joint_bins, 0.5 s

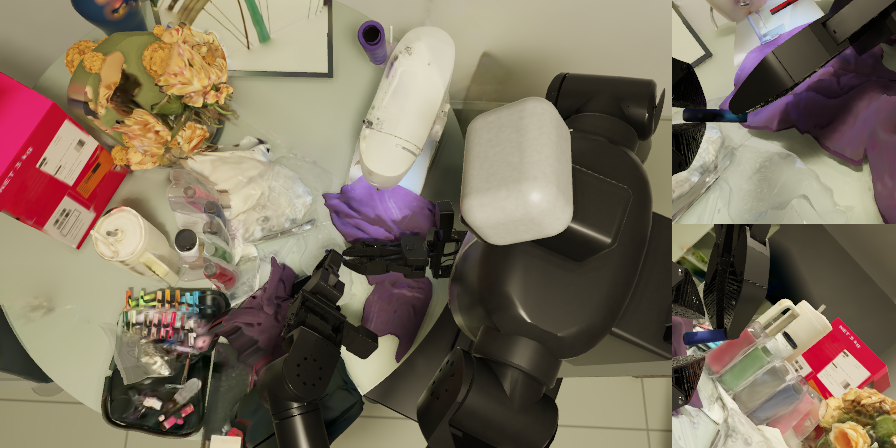R joints 23 -19 53 -94 -32 -42 -6, 277 48 152, 90 44 0, 34 -69 -64, 27. L joints -18 64 -39 -126 -65 -41 -25, 312 63 169, 19 -68 -71, 32 72 -61, 9. Camera 192 287 1258, 12 -26 -96, -90 -43 0

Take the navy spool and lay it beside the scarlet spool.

122 128 132 129 126 129 124 78 128 128 128 128 128 128 128 0
